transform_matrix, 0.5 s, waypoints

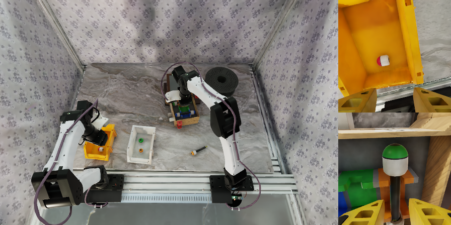R 418 -84 89, 17 4 -98, 96 20 18, 23. L 169 321 127, 3 -1 -100, -30 -95 0, 34. Camera -138 -15 952, 49 1 -87, 1 -100 0
right matrix: -0.199 0.965 0.171 0.418 0.980 0.195 0.039 -0.084 0.004 0.175 -0.985 0.089; gripper: 0.023
left matrix: 0.953 -0.301 0.030 0.169 -0.301 -0.954 -0.005 0.321 0.030 -0.004 -1.000 0.127; gripper: 0.034

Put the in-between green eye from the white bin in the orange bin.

left matrix: 0.562 -0.825 0.054 0.196 -0.822 -0.565 -0.067 0.233 0.086 -0.007 -0.996 0.149; gripper: 0.033
